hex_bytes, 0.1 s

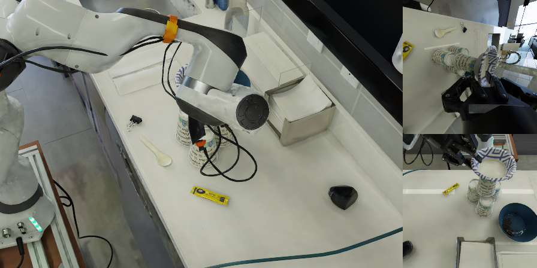R 43 897 869, -19 65 74, -21 -76 61, 34. Camera 1158, 1 77 64, 100 -2 0

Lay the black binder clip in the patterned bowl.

7FF7FC766800800800974
